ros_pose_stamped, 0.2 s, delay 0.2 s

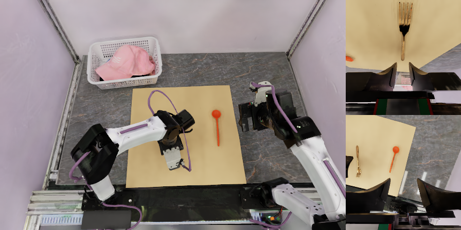R 250 -234 210, 67 19 -72, 28 -96 1, 81. L 245 79 71, 14 2 -99, -29 96 -2, 36. Camera -140 38 963, 48 2 -88, -1 -100 -2
right_pose: {position: {x: 0.2502, y: -0.2340, z: 0.2098}, orientation: {x: -0.918, y: -0.131, z: -0.370, w: 0.050}}
right_gripper: {position: 0.0814}
left_pose: {position: {x: 0.2448, y: 0.0786, z: 0.0707}, orientation: {x: -0.149, y: 0.986, z: 0.002, w: 0.070}}
left_gripper: {position: 0.0356}

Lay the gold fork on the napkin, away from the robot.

right_gripper: {position: 0.0822}
left_pose: {position: {x: 0.2404, y: 0.0779, z: 0.0661}, orientation: {x: -0.129, y: 0.989, z: 0.014, w: 0.065}}
left_gripper: {position: 0.0341}
